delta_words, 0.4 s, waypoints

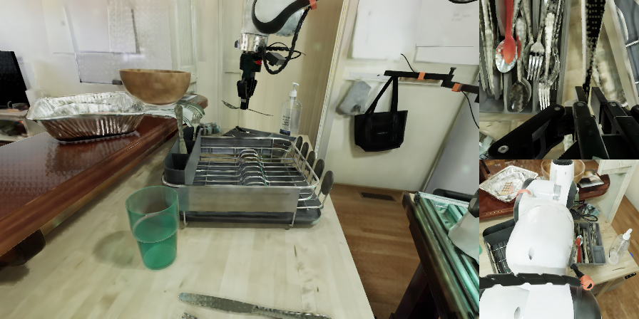R 24 161 806, -8 100 2, -37 -1 -93, 10. Camera 374, 2 42 91, 100 -4 0

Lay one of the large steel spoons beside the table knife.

R right 18 down 5 near 181 tipaway 1 ccw 5 tipright 2 close 10
